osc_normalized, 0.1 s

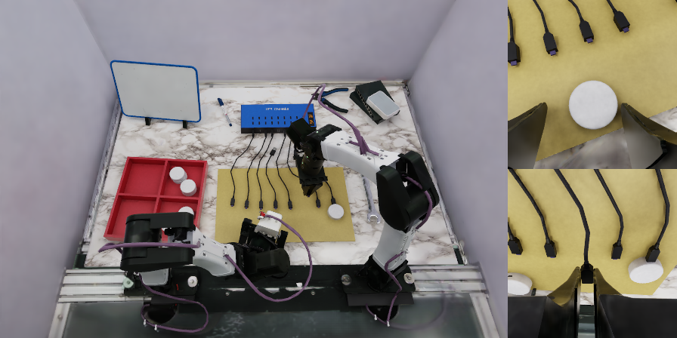R 264 -127 72, 9 0 -100, 10 -99 1, 12. L 145 4 31, 86 -29 -42, -33 -94 -2, 76. Camera -162 41 962, 49 0 -87, -1 -100 0

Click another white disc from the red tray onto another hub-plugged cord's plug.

[0.000, 0.000, 0.000, 0.000, 0.000, 0.000, 1.00, 0.000, 0.000, 0.000, 0.000, 0.000, 0.000, -0.76]
